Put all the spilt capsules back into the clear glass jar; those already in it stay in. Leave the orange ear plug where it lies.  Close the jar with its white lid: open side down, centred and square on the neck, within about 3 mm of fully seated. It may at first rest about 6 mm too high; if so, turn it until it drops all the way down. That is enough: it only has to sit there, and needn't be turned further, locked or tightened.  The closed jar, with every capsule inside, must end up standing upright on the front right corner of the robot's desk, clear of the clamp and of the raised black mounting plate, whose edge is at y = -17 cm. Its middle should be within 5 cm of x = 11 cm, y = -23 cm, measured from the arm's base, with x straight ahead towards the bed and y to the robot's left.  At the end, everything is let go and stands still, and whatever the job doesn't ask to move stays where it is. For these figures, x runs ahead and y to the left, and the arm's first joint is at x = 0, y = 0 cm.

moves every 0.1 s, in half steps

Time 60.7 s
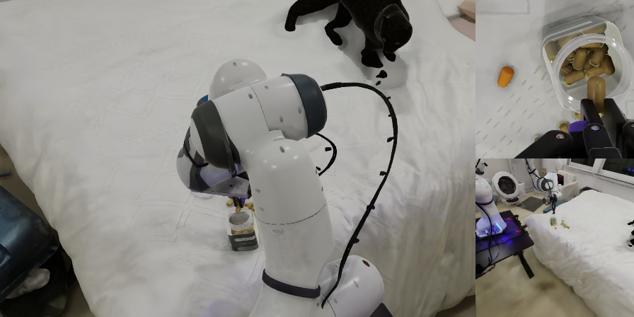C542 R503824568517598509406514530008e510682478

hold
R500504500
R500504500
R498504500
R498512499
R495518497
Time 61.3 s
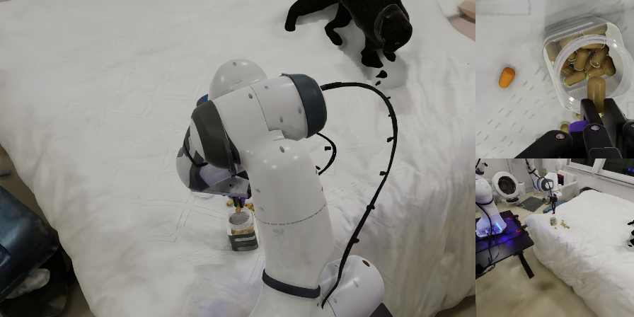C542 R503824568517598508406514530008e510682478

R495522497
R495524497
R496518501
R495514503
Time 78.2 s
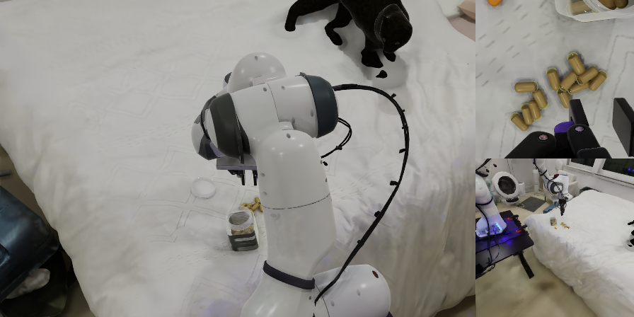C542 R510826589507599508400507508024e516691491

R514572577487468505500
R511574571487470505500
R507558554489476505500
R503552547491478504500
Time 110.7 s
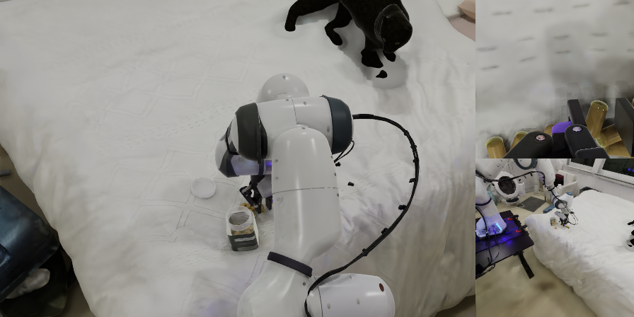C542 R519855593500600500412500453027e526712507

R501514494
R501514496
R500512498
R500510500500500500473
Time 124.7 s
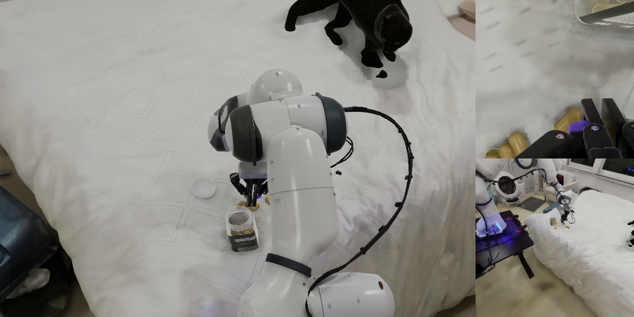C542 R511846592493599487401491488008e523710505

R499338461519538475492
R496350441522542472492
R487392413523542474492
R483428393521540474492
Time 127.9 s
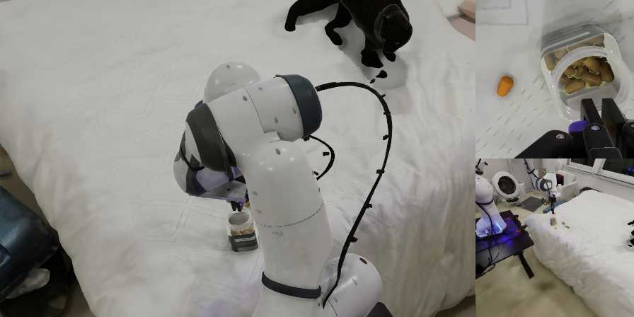C542 R502825566517598509406514530008e508682477

R499502504
R499502504
R499502504
R499502504
R499502504
R499502504
R499502504
R500504502
R500504502
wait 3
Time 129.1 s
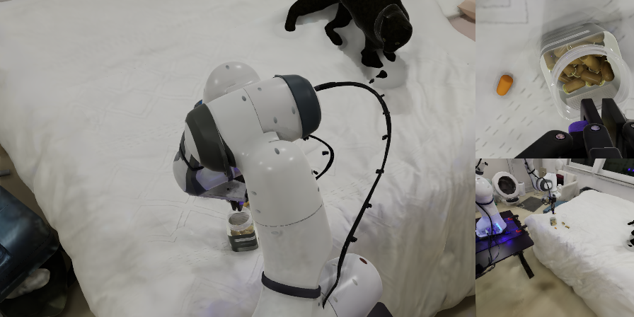C542 R502825566517598509406514530008e508682477

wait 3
R500514498
R501528494
R500546492
R498558492
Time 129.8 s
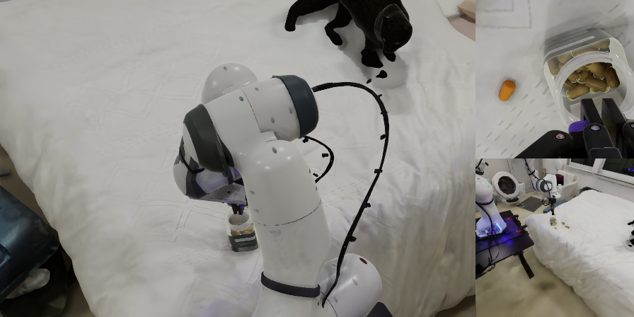C542 R503829565519598508406516529008e506684479

R496558493
R497556495505500505492
R495538497505502505514
R496522499505504505507
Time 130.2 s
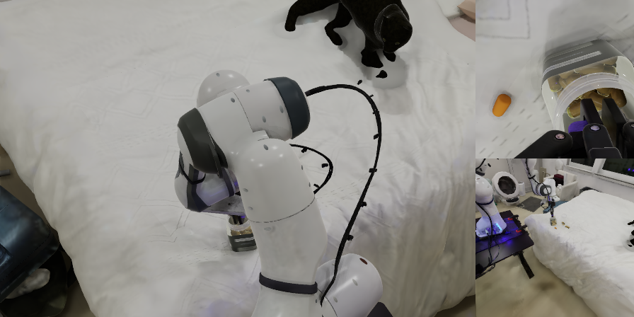C542 R503836564520598508405517528013e504687482

R494508499503504505507
R494502499504504507500
R492500500504504507500
R492500500504504507500
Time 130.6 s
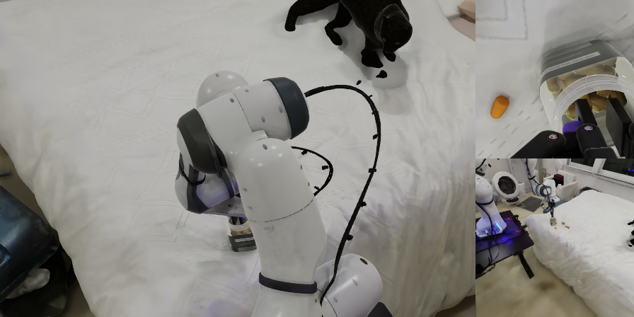C542 R503837565519598509405516529015e504688482

R495500497503502505500
R499500494
R500500492
R501498494
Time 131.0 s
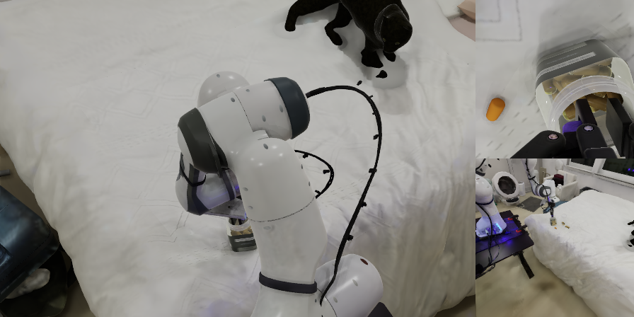C542 R503837565517598510405514530015e504688482

R499496496
R498476500
R499456504
R498422509
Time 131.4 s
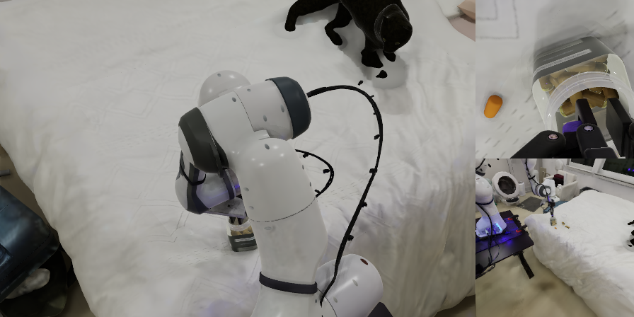C542 R502835566516598511405512530015e505687481

R502394510
R523408527496510499524
R544432547494520501524
R547464548494522501520
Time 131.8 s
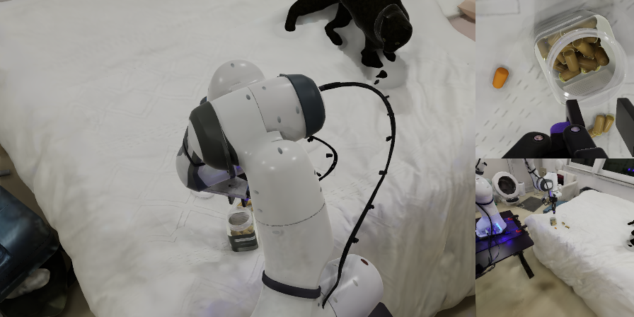C542 R504823570514598511407509536033e509682478

R556492561494526501510
R556510569493528504500
R553520576493528504500
R553528582493530504500
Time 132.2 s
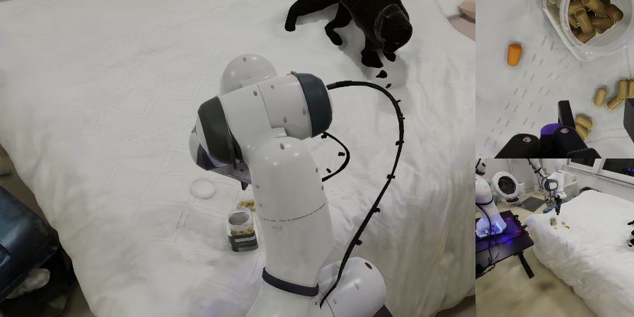C542 R512821577512599508413506549039e512683481

R552534586493532504500
R547536583493530504500
R545544584493532506500
R543552584493534506500
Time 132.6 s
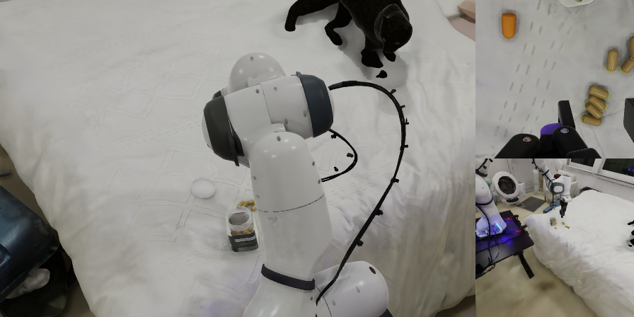C542 R520824587509599506422503562039e514690489

R539554579493532506500
R537562578493534506500
R537570576493536506500
R534572572493534506500
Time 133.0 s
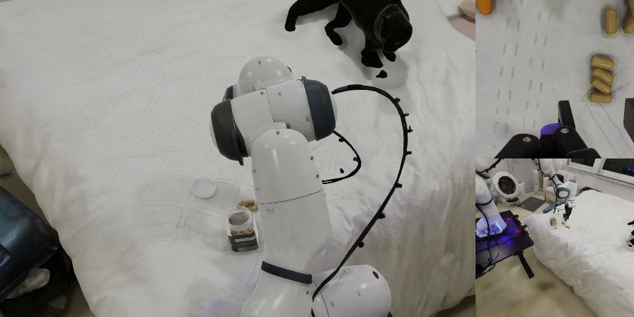C542 R528831598504600503435500576039e517699498

R528570565493530504500
R522562558495526503500
R514552550495522503500
R508544541495518503500
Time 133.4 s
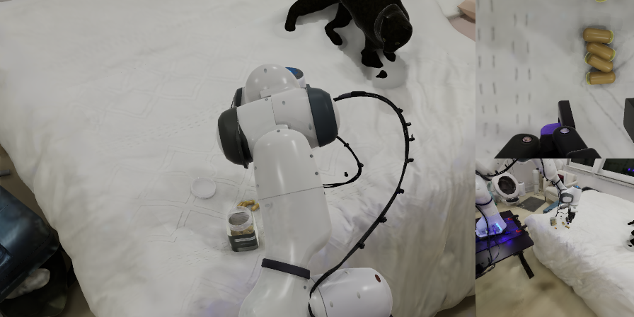C542 R533839604502600503446499584039e520708504

R506538535494514501500
R503530528494512501500
R502528524494510501500
R499526521494508501500
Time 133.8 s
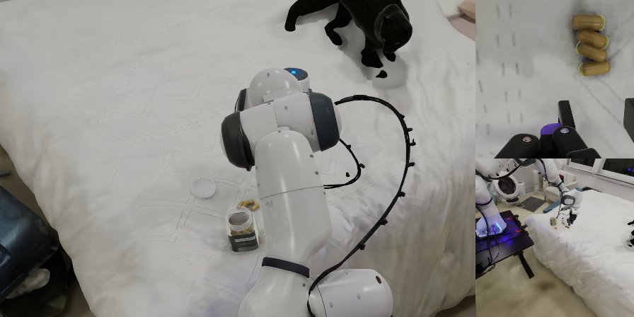C542 R535841608500600502451498587039e521713507

R501526520494508501500
R500526518494508501500
R500526516494508499500
R497522513496506499500
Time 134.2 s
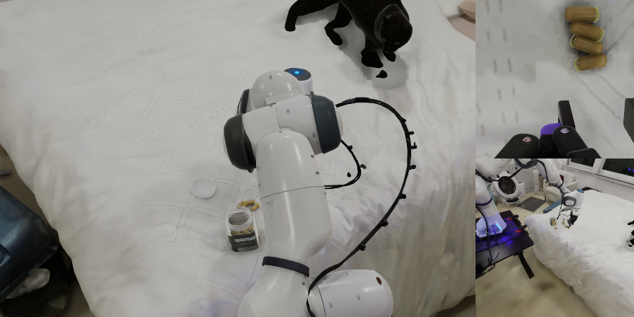C542 R536843609500600502454498589039e522715508

R494520510
R494516508
R494514508
R493514506
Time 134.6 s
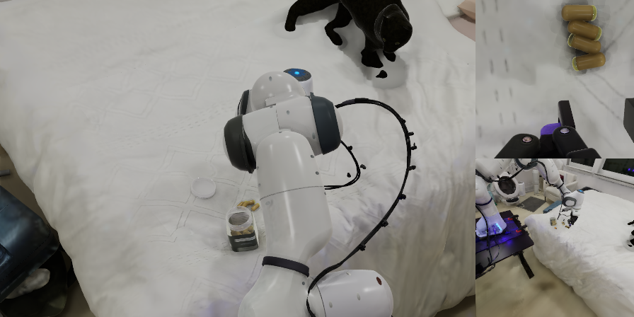C542 R536844610500600502455498589039e522716509

R493514506
R495512505
R497510503
R500504502
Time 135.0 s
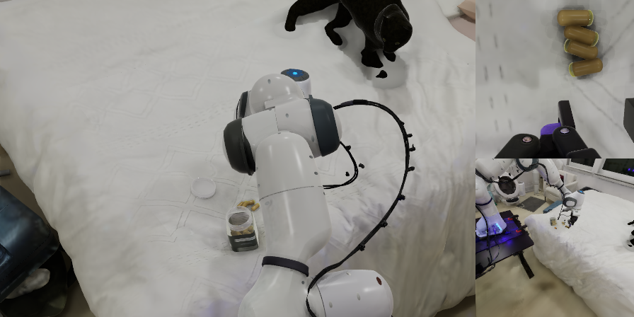C542 R535845610499600501455499589039e522718509

hold
R504498499
R506496499
R505496497
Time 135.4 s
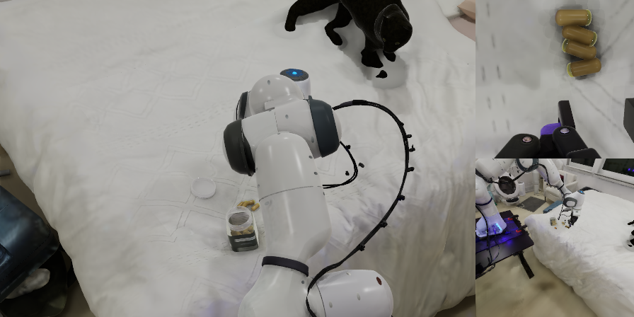C542 R535846611500600500455500590039e522719510

R503498497
R501498496
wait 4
R501498496
R501500496
R501500496
R501500496
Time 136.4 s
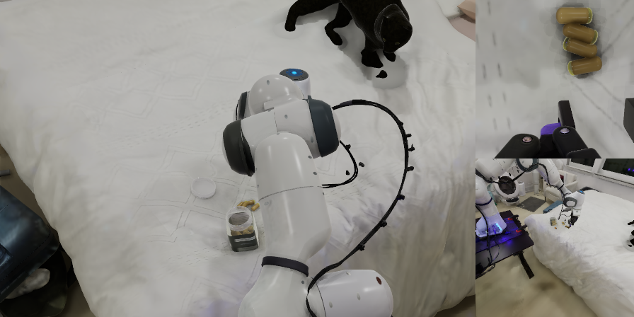C542 R535846611500600500455500589039e521719509

hold
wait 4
R494506499500494500500
R489518498500490500500
R484532500500488502500
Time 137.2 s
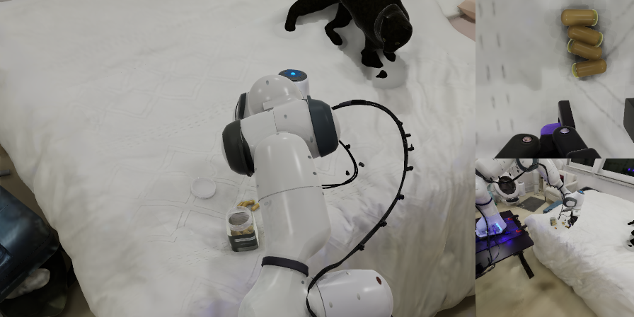C542 R535846610501600499454501589039e521719509

R480544501500486502500
R482550504500488502500
R488552509502492501500
R494540516504494501500
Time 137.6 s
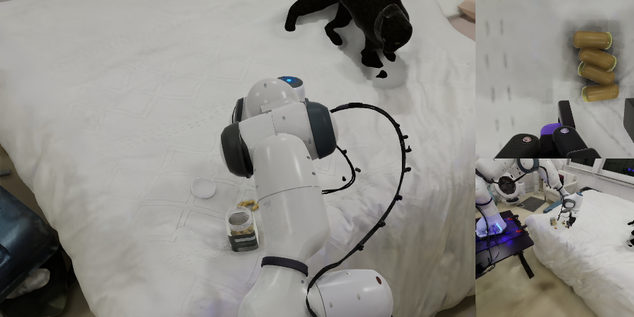C542 R533851607501600497451503587039e520721510

R495528522506494501500
R495518524507494502500
R496512526507494502500
R495512524505494503500
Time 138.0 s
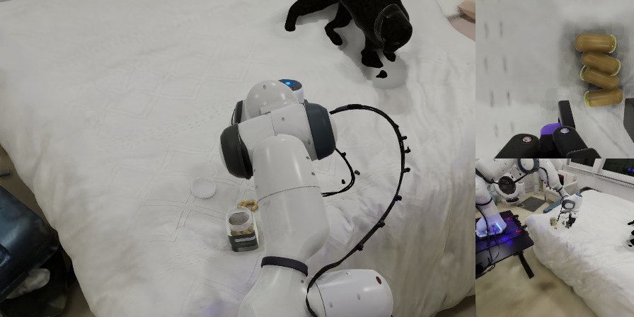C542 R533852607501600498451503587039e520722510

R495512524505496503500
R497512521505496503500
R500512516
R502516508
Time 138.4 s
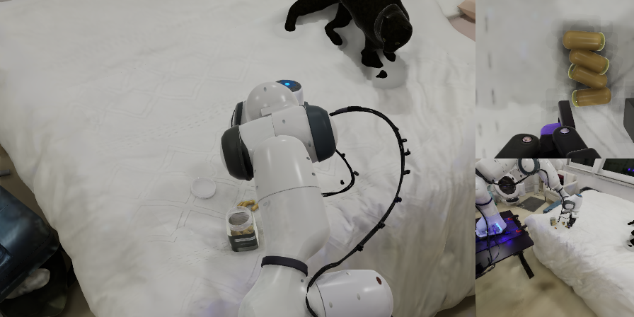C542 R532854610501600500449501586039e521724511

R500518502
R499518496
R497518495
R495514495
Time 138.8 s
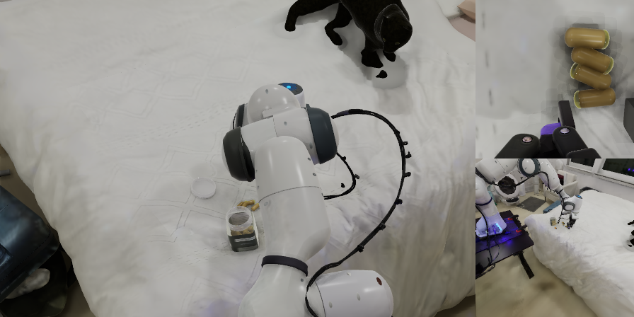C542 R533856610500600500449500586039e521725511

R497516495
R497516495500502500461
R495516495500502500461
R498518490498502500465
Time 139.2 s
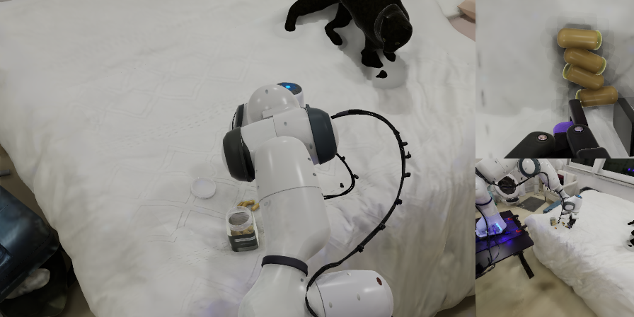C542 R532855611500600501448499586020e521726511

R501518485498502500475
R504502489496502501485
R500500500500500500500
R500500500
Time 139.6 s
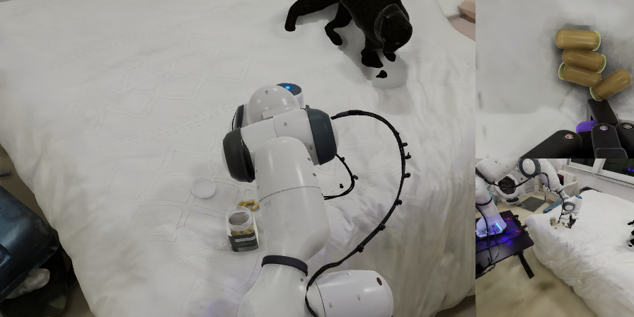C542 R532856611500600501448499586000e521726512

hold
hold
R500500498500500500514
R500496500500494500500
R498492500500490500496
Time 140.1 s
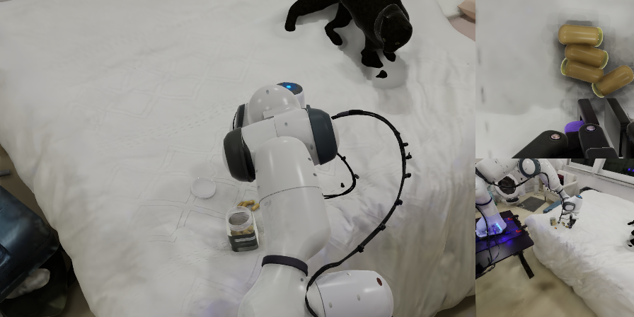C542 R533856611500600501448499585013e522726512

R500500500500500500500
hold
R502500500500502500510
R501500498500502500514
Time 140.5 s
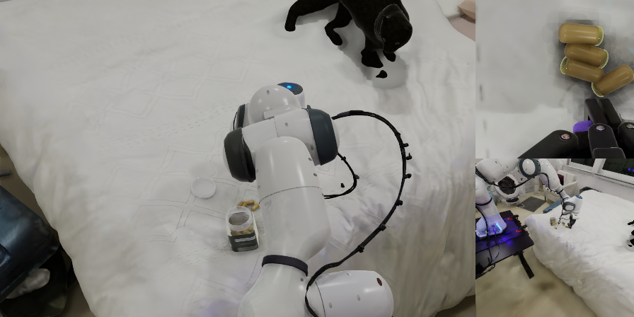C542 R533856611500600501447499585008e522726512

R500498498500502500510
hold
R496500499
R496500499
R496500499
R496500499
R498494499500496500492
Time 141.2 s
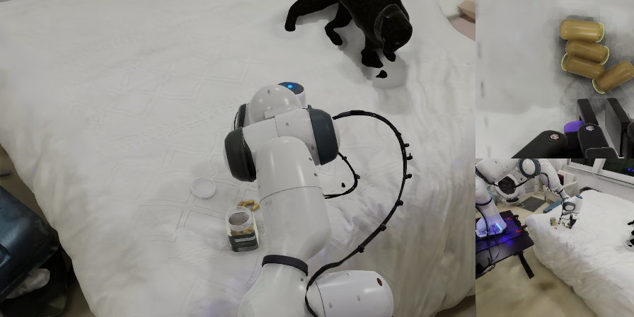C542 R533856611500600501447499585012e522726512

R498490499500490500492
R498480499498478500495
R503468497498468499500
R506456499498458499500
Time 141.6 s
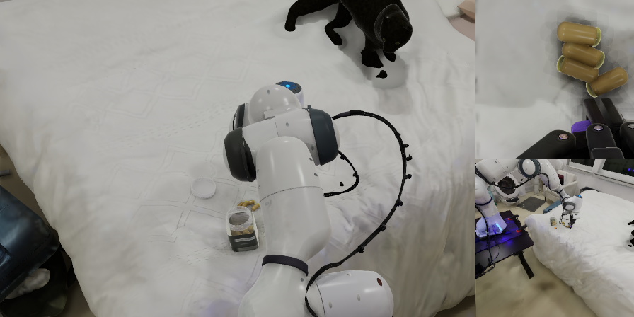C542 R532855612500600502438499579005e522726512

R505448497496454499500
R500444498496450501537
R496444499494448501537
R491450498492452500533
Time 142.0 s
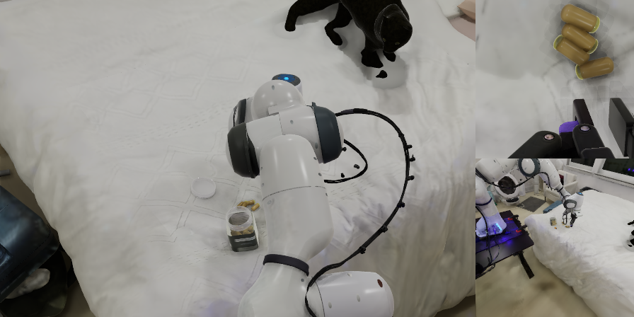C542 R531850615500600503421498562023e523724511

R489456498492454500523
R491464496492464500514
R494472493492472500500
R502478489492482500500
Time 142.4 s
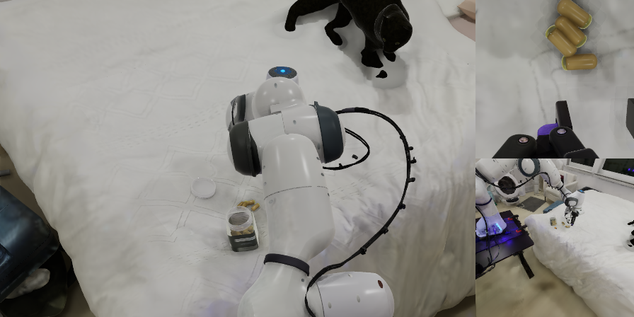C542 R528846617500600503412498548042e524723511

R505482486492488500500
R509484486492494500500
R509484486494496499500
R509486486494496499500
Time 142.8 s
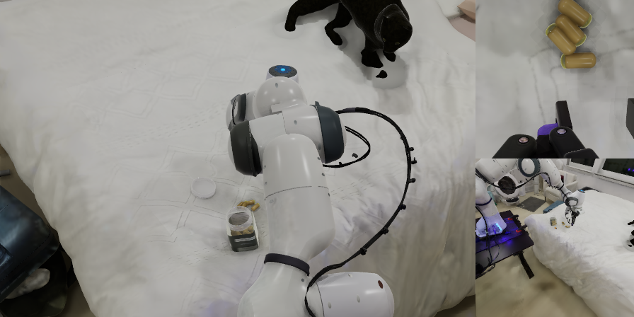C542 R528846617499600503411498546042e524723511

R506486484493496498500
R505486486494496499500
R504486491
R502490493
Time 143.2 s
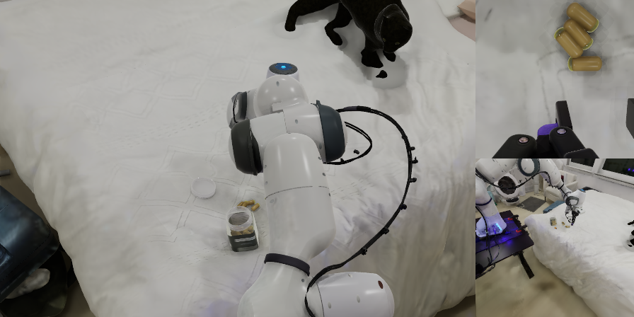C542 R529844616500600500410500544042e525722511

R501496496
hold
R499504496
R499504496
R500504498
R501504498
hold
